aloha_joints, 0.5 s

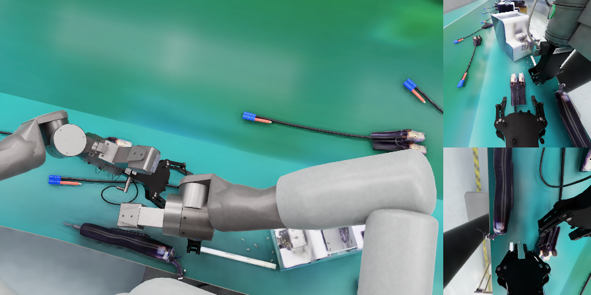R joints 99 -5 -120 -104 109 56 -15, 223 63 29, 0 0 -100, 100 8 0, 15. L joints -80 67 122 -101 -47 -17 -41, 301 121 42, -8 -84 -54, -100 9 1, 69. Camera 108 -16 1061, 29 7 -95, 25 -97 0
[-1.389, 1.163, 2.125, -1.761, -0.815, -0.295, -0.707, 0.99, 1.725, -0.082, -2.102, -1.816, 1.895, 0.984, -0.258, 0.21]

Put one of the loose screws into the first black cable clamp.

[-1.389, 1.163, 2.125, -1.761, -0.815, -0.295, -0.709, 1.00, 1.700, -0.092, -2.123, -1.802, 1.873, 0.969, -0.256, 0.19]
